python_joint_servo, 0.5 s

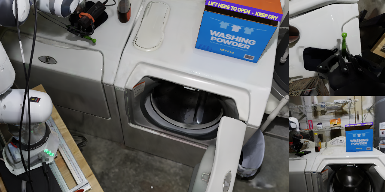R joints 53 11 -12 -135 6 146 -75, 383 343 58, 0 2 -100, -92 -38 -1, 16. Camera 110 -576 1113, 27 40 -87, 83 -56 0
arm.servo_j([0.933, 0.190, -0.203, -2.356, 0.099, 2.548, -1.308])
arm.gripper.move(0.016)

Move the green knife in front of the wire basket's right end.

arm.servo_j([1.064, 0.305, -0.182, -2.189, 0.095, 2.479, -0.900])
arm.gripper.move(0.000)
